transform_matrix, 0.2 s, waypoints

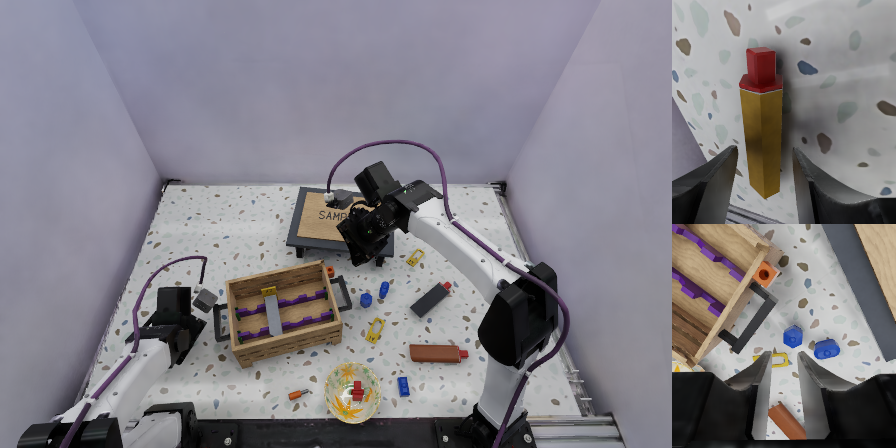R 343 -47 180, 21 44 -87, 78 -61 -12, 21. L 195 395 38, 41 38 -83, -31 -80 -52, 42. Camera -110 21 871, 62 -2 -78, -2 -100 2
right matrix: 0.588 0.782 0.209 0.343 0.657 -0.612 0.441 -0.047 0.473 -0.122 -0.873 0.180; gripper: 0.021
left matrix: 0.858 -0.314 0.407 0.195 -0.472 -0.796 0.380 0.395 0.204 -0.518 -0.831 0.038; gripper: 0.042

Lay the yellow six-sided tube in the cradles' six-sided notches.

right matrix: 0.587 0.782 0.209 0.343 0.656 -0.611 0.442 -0.047 0.474 -0.123 -0.872 0.180; gripper: 0.022
left matrix: 0.871 -0.332 0.363 0.199 -0.464 -0.799 0.383 0.400 0.163 -0.502 -0.849 0.033
